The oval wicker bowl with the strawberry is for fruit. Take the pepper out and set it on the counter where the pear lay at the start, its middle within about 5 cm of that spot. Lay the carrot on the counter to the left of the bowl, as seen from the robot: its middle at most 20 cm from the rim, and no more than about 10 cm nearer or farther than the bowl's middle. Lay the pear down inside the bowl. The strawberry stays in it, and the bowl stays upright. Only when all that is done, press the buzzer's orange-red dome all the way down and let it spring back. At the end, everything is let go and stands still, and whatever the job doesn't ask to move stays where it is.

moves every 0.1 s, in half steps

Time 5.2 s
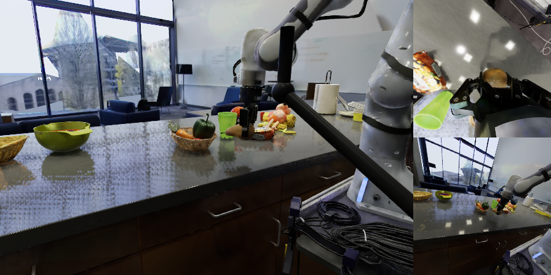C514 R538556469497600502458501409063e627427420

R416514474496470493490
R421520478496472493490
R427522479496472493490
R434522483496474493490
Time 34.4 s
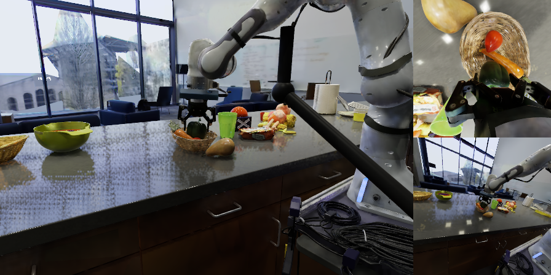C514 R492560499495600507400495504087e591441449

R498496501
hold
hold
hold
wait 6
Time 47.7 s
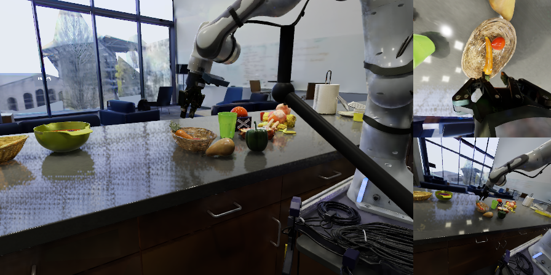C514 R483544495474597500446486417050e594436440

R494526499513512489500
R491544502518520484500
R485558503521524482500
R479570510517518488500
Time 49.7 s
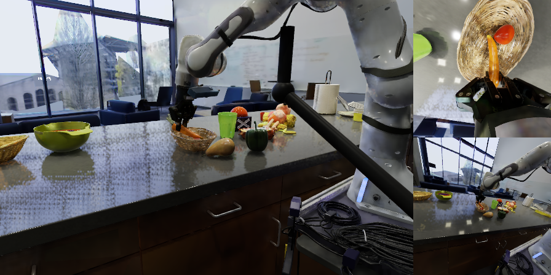C514 R476555498486598510438500422031e583443444

R445436454491486494490
R445464444491488494490
R441488437491488494490
R433504435491488494490
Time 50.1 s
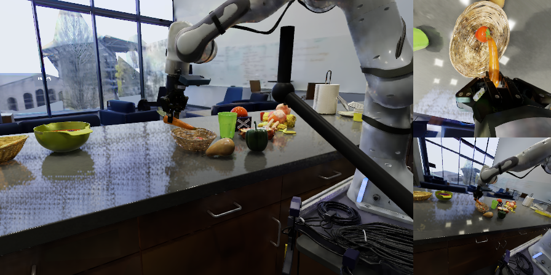C514 R469547490489599506443499418031e581444443

R437512444491490494490
R436528446489488493490
R441538454489488493490
R444542458489488493490
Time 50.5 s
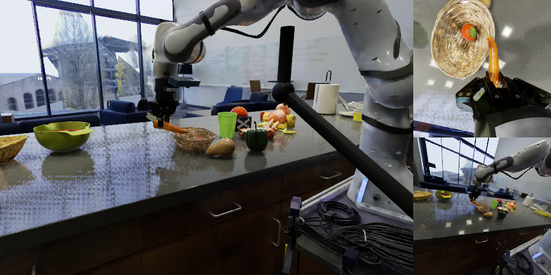C514 R462550482492600501447497415031e575448443

R457532474493492496490
R468534487493494496490
R479532493494494499490
R484534496494494499490
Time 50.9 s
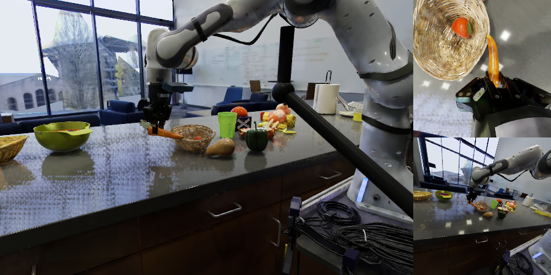C514 R458556478495600498451496413031e570454444

R488534497494494499490
R488528497494496499490
R488522497
R490518498496498499490
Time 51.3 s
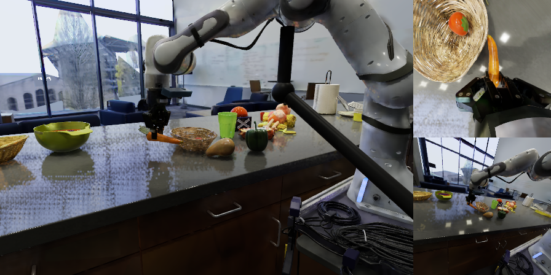C514 R457560478496600496453495412031e568457445

R490518498496498499490
R491518496496496499490
R492512498
R492508498
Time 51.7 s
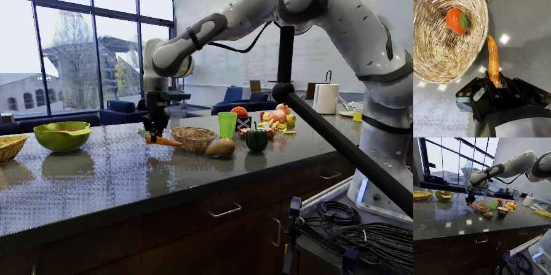C514 R456563477497600495455495411031e566458446

R494502501
R496498501
R496498501
hold
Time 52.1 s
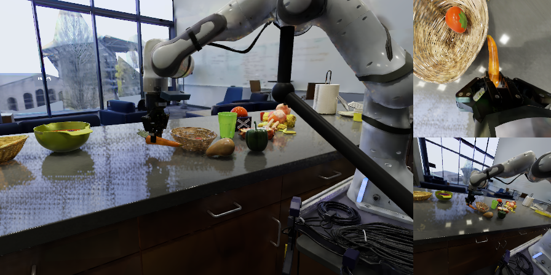C514 R456563477497600495455494411031e566459446

hold
hold
hold
hold
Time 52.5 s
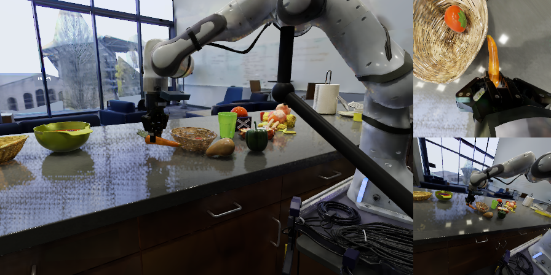C514 R456563477497600494455493411031e566459447

hold
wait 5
R502514500
R502528500
R502534500
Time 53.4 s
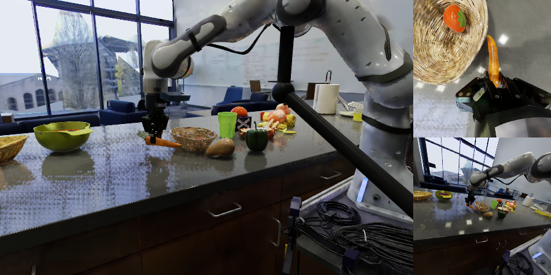C514 R456564477498600493455493411031e566460447

R500536502
R497528503
R495518505
R493512504503500505525
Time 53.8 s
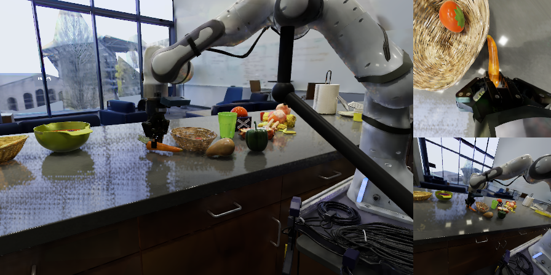C514 R457568476499600493455493411031e565461448

R493510504503500505525
R495508505503500505525
R495508505503500503517
R495478505503500503508
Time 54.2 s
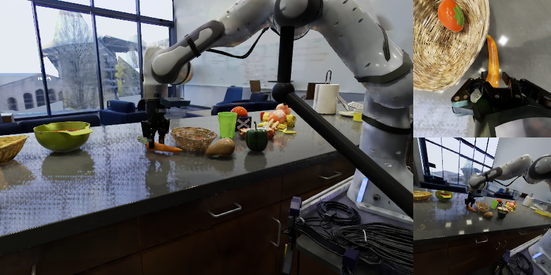C514 R456569476499600493455493411056e565461448

R495450505
R503410503503496503500
R515380499504490501500
R548372488504482499500
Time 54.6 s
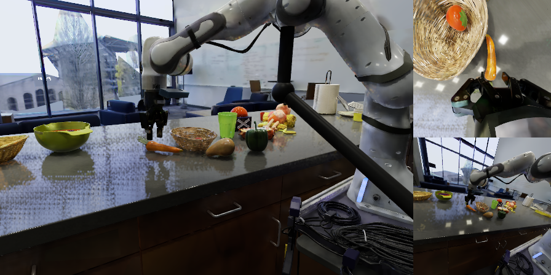C514 R455561477497600493456493410056e566460447

R576376483506478499500
R600410476506480499531
R619442472505482497531
R624470471505484497528
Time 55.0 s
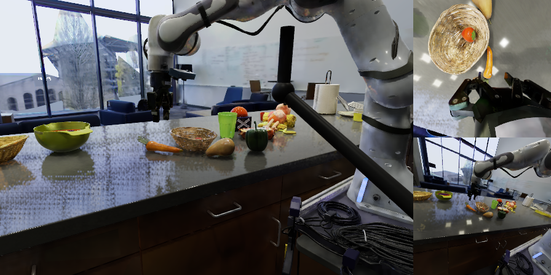C514 R464544475498600495466495406073e576448443

R626486472505486497519
R626494472504488499510
R615498473505488503500
R617498472505490505500
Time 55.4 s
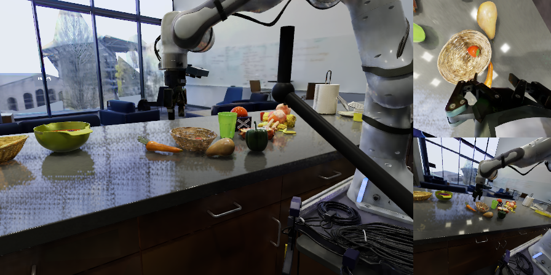C514 R478543472502600496473497404087e586440439

R618498470505490505500
R613496471505492505500
R616496469503492507500
R612498468503492507500
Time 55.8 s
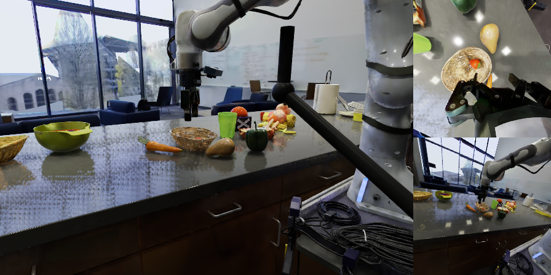C514 R491543468503600498478498402087e595434434

R605498471503494507500
R584498476503496507500
R570500479500496508500
R560504481500494508500
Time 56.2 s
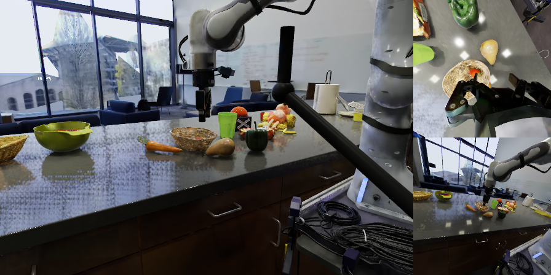C514 R501543466503600499482500402087e603431430

R555506486500494508500
R548506487500496508500
R542504489500496508500
R537502490502498509500
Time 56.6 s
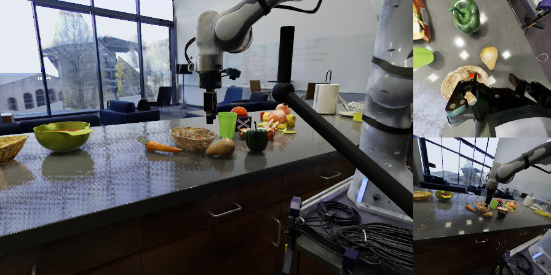C514 R507545464503600499486500401087e607430428

R533502491502498509500
R533500491500498508500
R533500491500498508500
R526500494500500508500
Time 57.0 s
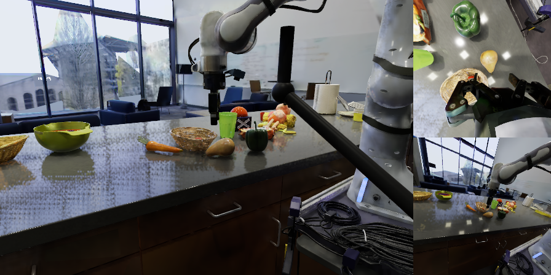C514 R510545463503600500488500401087e610429426

R519498496500500508500
R515498497500502508500
R513498499500502508500
R511498498500502508500
